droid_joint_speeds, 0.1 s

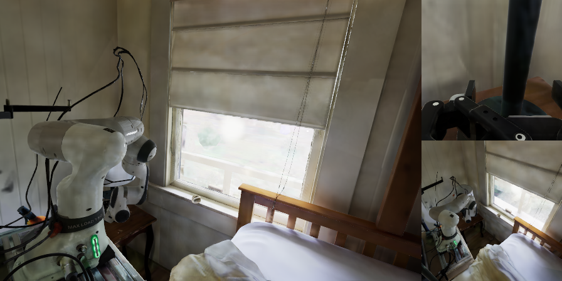R joints 32 90 20 -81 141 124 -10, 349 615 -167, 26 93 -25, 96 -27 0, 88. Camera -177 -613 568, 74 63 -23, 66 -75 9

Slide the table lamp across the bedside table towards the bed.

[0.00, 0.00, 0.00, 0.00, 0.00, 0.00, 0.00, 0.45]
